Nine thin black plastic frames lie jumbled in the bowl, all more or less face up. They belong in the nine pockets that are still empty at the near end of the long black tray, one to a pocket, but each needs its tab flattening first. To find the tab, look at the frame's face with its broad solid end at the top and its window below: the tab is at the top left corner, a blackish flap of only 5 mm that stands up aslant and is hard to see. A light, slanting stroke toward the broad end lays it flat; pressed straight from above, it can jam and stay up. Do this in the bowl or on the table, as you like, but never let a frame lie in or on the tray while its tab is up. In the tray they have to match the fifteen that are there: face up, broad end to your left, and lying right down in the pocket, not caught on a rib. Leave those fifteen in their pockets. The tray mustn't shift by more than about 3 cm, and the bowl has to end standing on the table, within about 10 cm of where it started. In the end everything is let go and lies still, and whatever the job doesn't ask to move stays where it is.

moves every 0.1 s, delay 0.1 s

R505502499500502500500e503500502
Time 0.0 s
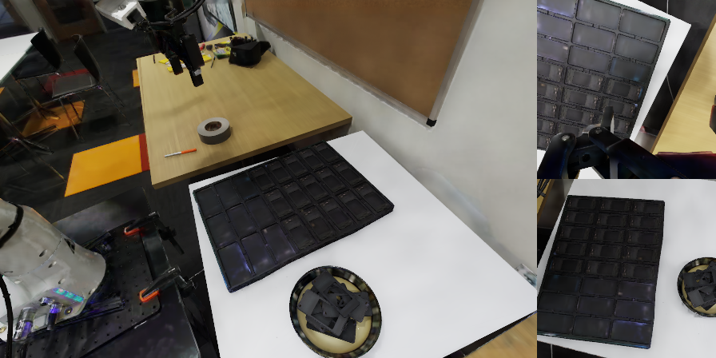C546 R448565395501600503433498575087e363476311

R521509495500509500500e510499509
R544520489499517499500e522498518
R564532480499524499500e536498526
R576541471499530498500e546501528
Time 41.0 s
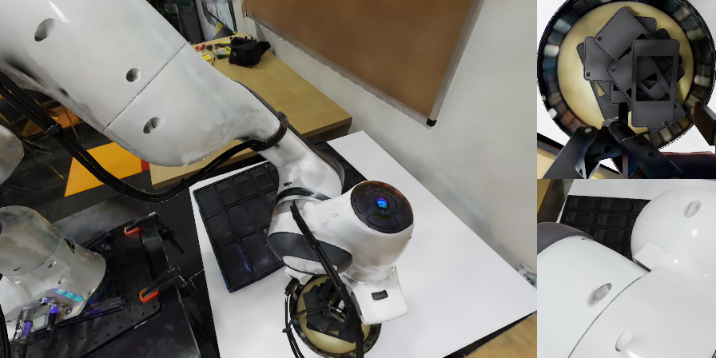C546 R529652303502600507558493581063e437511309

R504527502
R502515500
R501510499
R501506500
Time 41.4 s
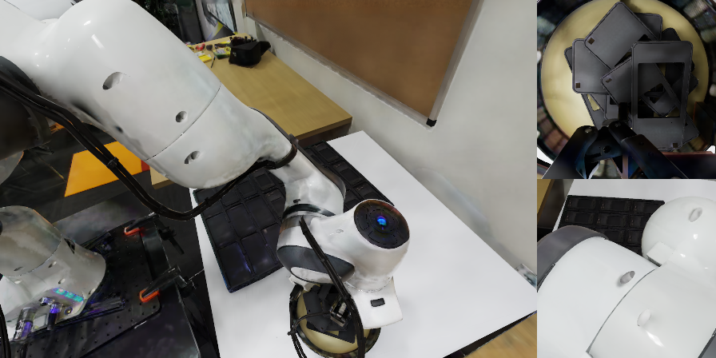C546 R530660303500600506559495581063e441517309

R501505500
R500502500500500500472
R500500500500500500472
R501500500500500500474
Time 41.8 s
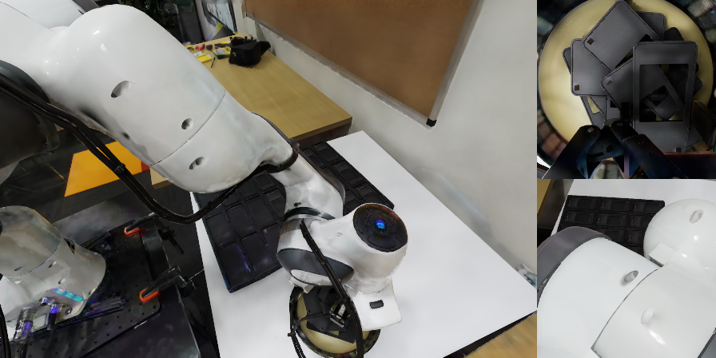C546 R530661303500600506559495581052e442518309

R500500500500500500483
R500500500500499500484
R500500500500499500484
R500495500
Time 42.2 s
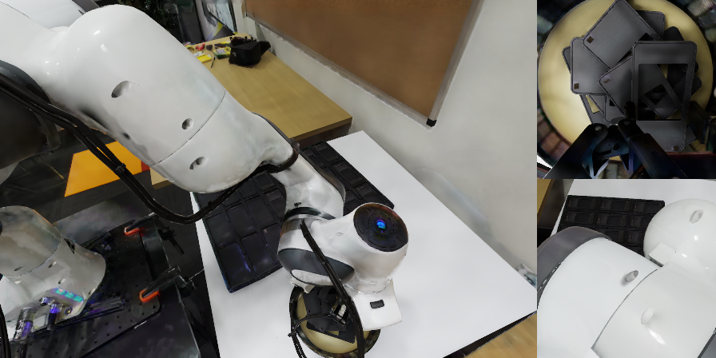C546 R530661303500600506558495581051e442518309

R500491499
R499480499496500500490
R498473499493500501490
R497481501494500501490
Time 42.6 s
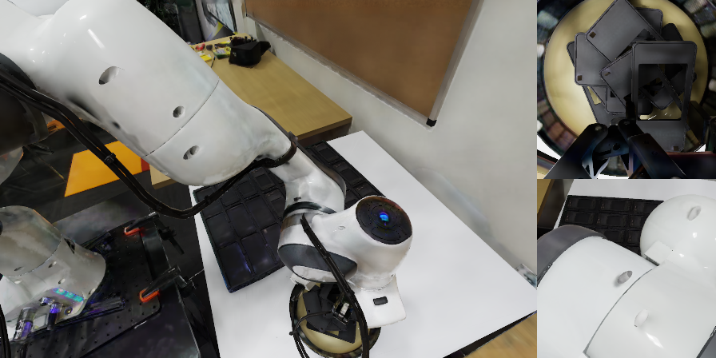C546 R530655303500600502559498581051e441516310

R498495501
R499505496
R500502498
R501498502
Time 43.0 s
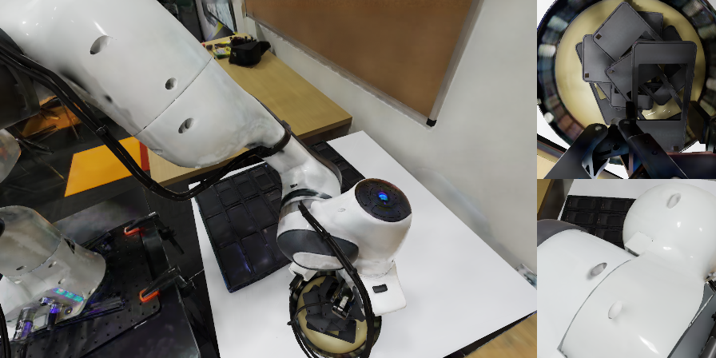C546 R530654303500600500559500581051e439514313

hold
hold
hold
hold
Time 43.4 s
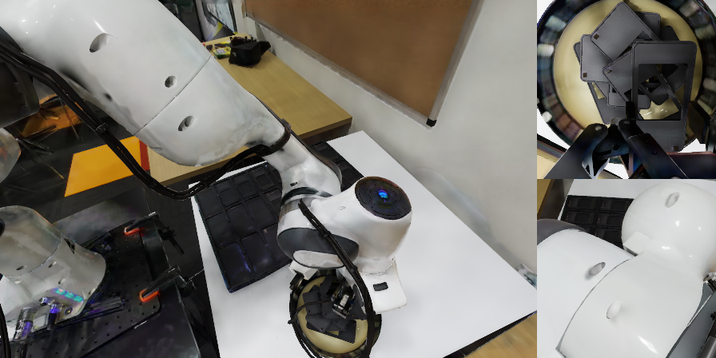C546 R530653303500600500559500581051e438512313

hold
R487500499500496500490
R475500499500493499490
R468499498500492499490
R469499499500492499490
R471500499500491499490
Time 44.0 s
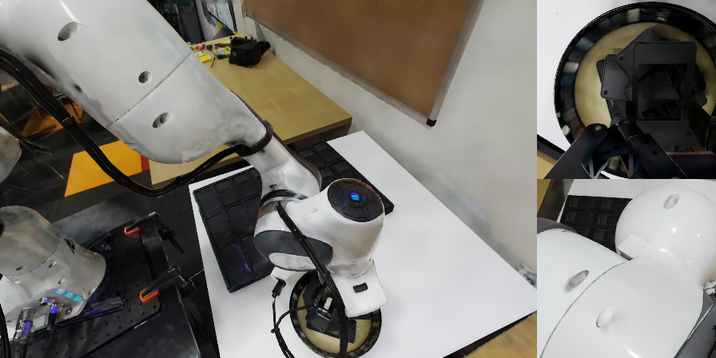C546 R518653302500600499549501587051e435507312

R470501500501491499490
R469501499501492499490
R471501499500492499490
R471501499500491499490
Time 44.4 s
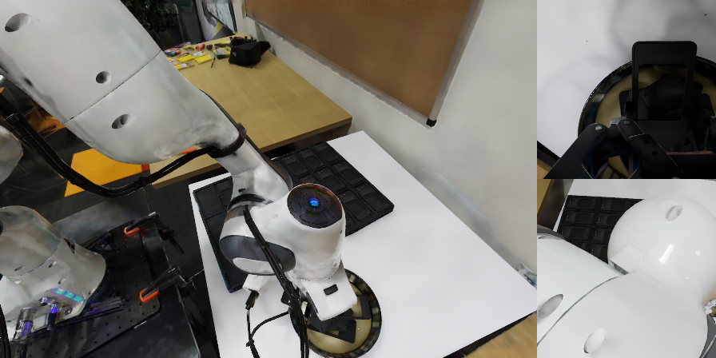C546 R507654302500600500539500592051e431502310

R470502500500491499490
R471501498500492499490
R470501498500492499490
R471502500500492499490
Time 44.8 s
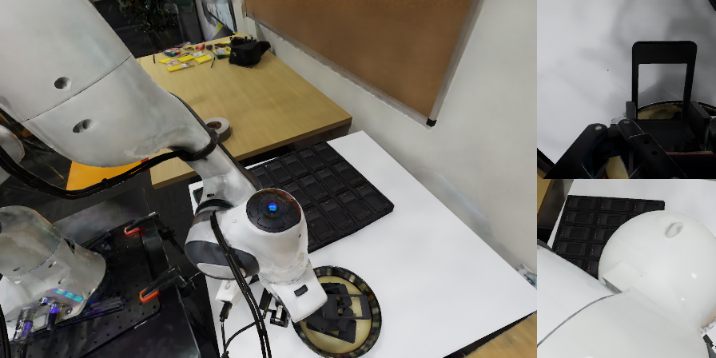C546 R493655301501600500525500597051e426498308

R471503499500491499490
R471505499500491499490
R472506499500492499490
R474511499500492499490
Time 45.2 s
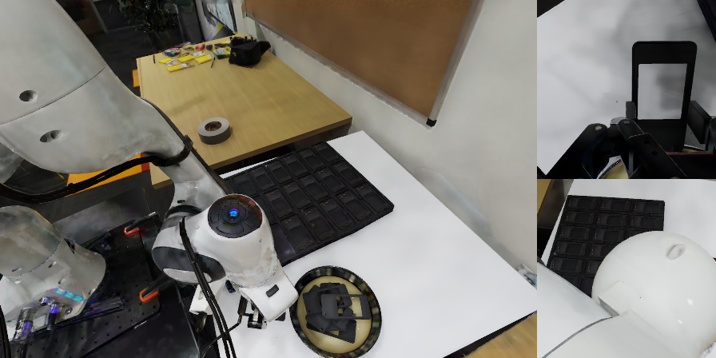C546 R483656301502600500514500599051e423496307

R476515499500492499490
R485523499500491499490
R493529499500491499490
R500528499500492499490
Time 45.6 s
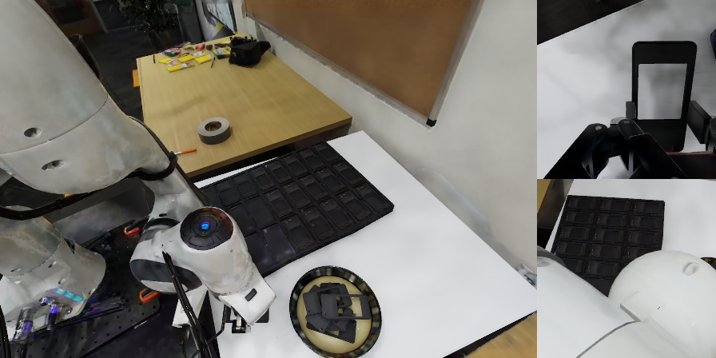C546 R473665301502600500499500600051e426499305

R502524498499492499490
R502515498499495500490
R502512499
R503507500
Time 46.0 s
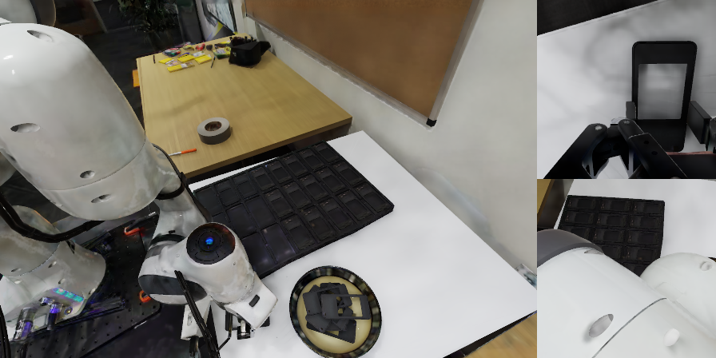C546 R473672301503600500492501600051e432505304

R502506499
R501503500500500499514
R501502499500500499512
R501501499500500500512
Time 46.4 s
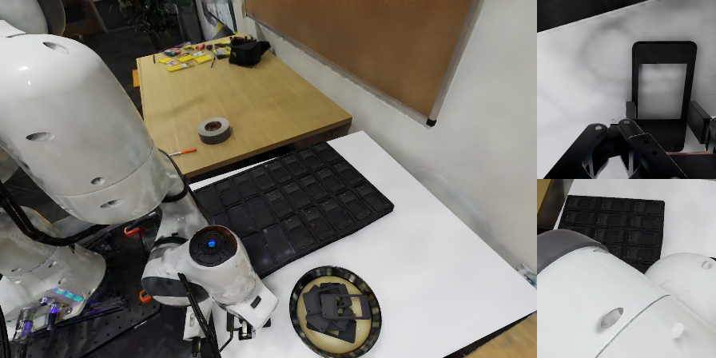C546 R473673301503600500492501600058e434507304

R501501499500500500505
R501496500
R501491500
R507491495500501501500
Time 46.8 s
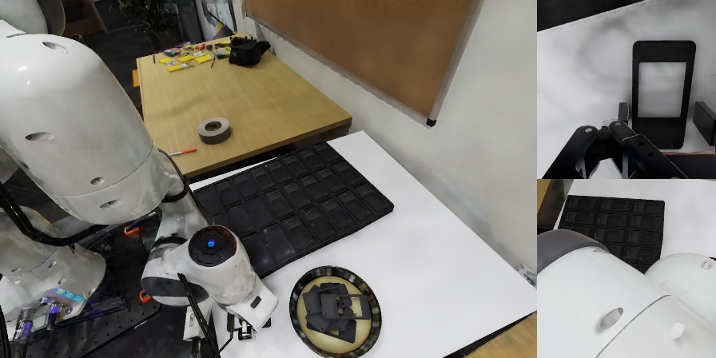C546 R474673301503600500492501600063e433506304

R512495490500501502500
R511500491
R510502495501500502500
R510503499
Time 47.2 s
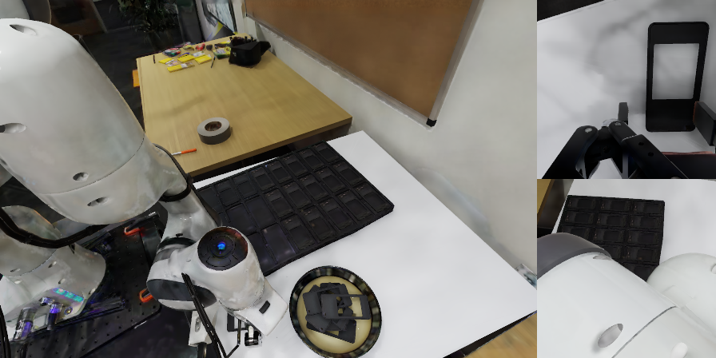C546 R477671298501600500493500600063e432505302

R514502497
R508503497
R504504500
R505505501
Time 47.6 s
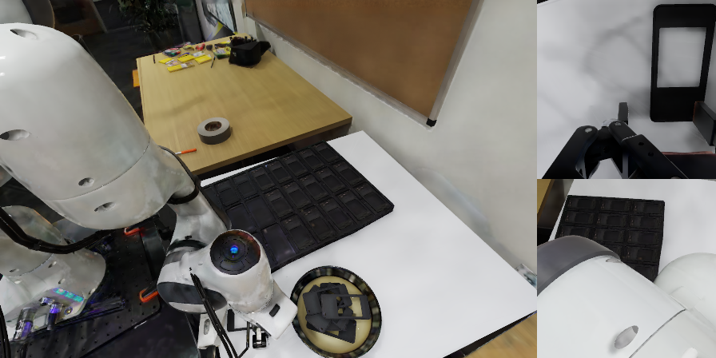C546 R481671297501600500493500600063e433506301

R506504501
R504505501
R504504500
R504505500
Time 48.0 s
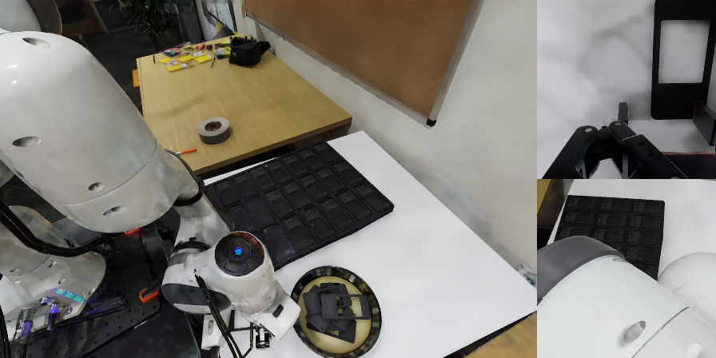C546 R483673297501600500493500600063e434508301

R503506500
R502504501
R502503501
R502503501
R502503501
R502503500
R502503500
R501503500
R501503501
R501499501
R501494500
R494493503
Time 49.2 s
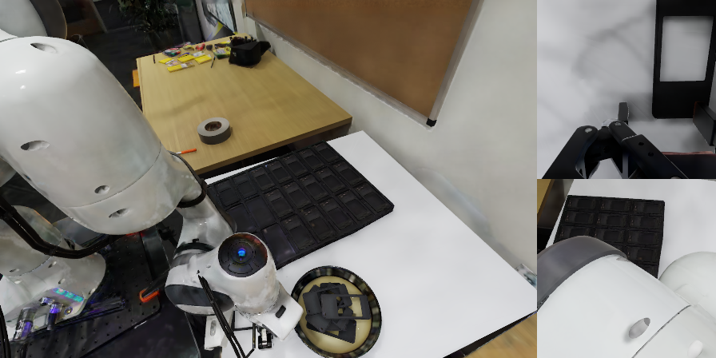C546 R483673297501600500493500600063e434508301

R486494506
R482498508
R484499507500500500500
R485500505
